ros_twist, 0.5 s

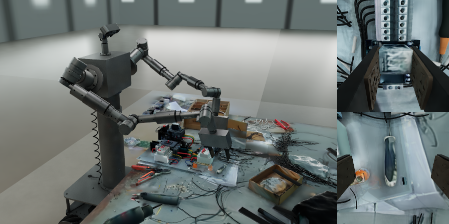R 698 -177 102, 21 30 -93, 96 -24 14, 78. L 613 25 73, -1 -17 -99, -100 7 0, 26. Camera 937 -1615 865, -32 88 -34, 94 34 0

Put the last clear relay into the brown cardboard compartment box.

right_twist: {linear: {x: 0.000, y: 0.000, z: 0.000}, angular: {x: 0.00, y: 0.00, z: 0.00}}
right_gripper: {position: 0.078}
left_twist: {linear: {x: 0.001, y: 0.000, z: 0.037}, angular: {x: 0.00, y: 0.00, z: 0.00}}
left_gripper: {position: 0.020}
